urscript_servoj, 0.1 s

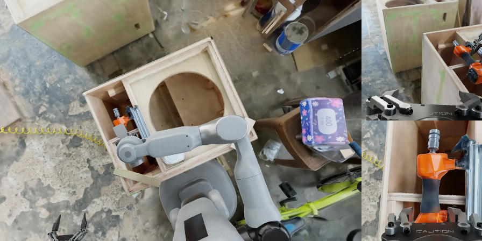R joints -155 -82 120 84 159 -12 71, 496 161 819, 22 22 -95, 2 -97 -22, 60. L joints 137 -50 -112 -122 -58 31 46, 296 457 954, 76 -29 -58, -36 -93 0, 101. Camera 419 -96 1807, 4 -2 -100, -43 -90 0
servoj([-2.7068, -1.4250, 2.0860, 1.4705, 2.7756, -0.2057, 1.2323]) # right
rq_move(103) # right
servoj([2.3865, -0.8758, -1.9585, -2.1274, -1.0140, 0.5352, 0.7949]) # left
rq_move(0) # left

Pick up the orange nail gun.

servoj([-2.7359, -1.4508, 2.0618, 1.4223, 2.7474, -0.2096, 1.2044]) # right
